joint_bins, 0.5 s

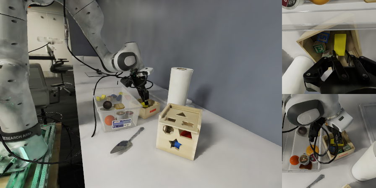R joints 8 8 -3 -134 -18 157 27, 579 43 54, 28 -10 -95, 10 99 -7, 29. Camera 205 -629 374, 43 84 -33, 90 -44 5

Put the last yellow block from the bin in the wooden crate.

125 128 131 128 127 128 129 1
